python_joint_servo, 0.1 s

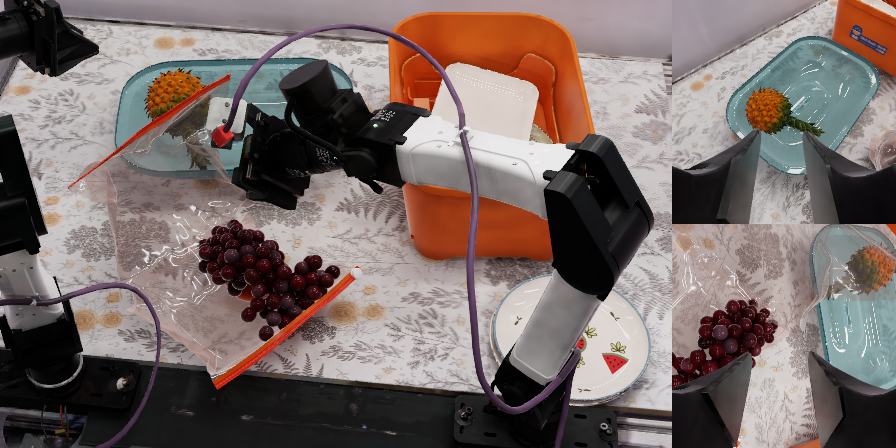R joints 61 81 66 -17 -9 -34, 196 74 224, 26 80 -54, 91 -2 40, 49. L joints 27 75 65 -18 66 26, 358 324 290, 74 -65 -19, -66 -75 2, 34. Camera -694 -139 1145, 66 8 -74, 12 -99 0
right.servo_j([1.072, 1.412, 1.154, -0.296, -0.161, -0.589])
right.gripper.move(0.049)
left.servo_j([0.476, 1.315, 1.128, -0.313, 1.160, 0.445])
left.gripper.move(0.034)

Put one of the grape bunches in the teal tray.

right.servo_j([0.984, 1.379, 1.080, -0.485, -0.344, -0.688])
right.gripper.move(0.067)
left.gripper.move(0.033)
